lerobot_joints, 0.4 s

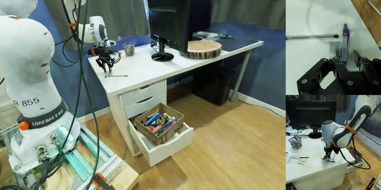R joints 22 34 14 -117 -15 148 17, 467 350 26, -3 -1 -100, -51 86 1, 36. Camera -33 -487 432, 58 59 -57, 66 -74 -9
{"j1.pos": 22.1, "j2.pos": 34.2, "j3.pos": 13.9, "j4.pos": -116.6, "j5.pos": -14.9, "j6.pos": 147.9, "j7.pos": 16.5, "grip.pos": 41}

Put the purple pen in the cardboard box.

{"j1.pos": 23.3, "j2.pos": 36.4, "j3.pos": 12.5, "j4.pos": -115.9, "j5.pos": -16.6, "j6.pos": 150.8, "j7.pos": 18.0, "grip.pos": 40}
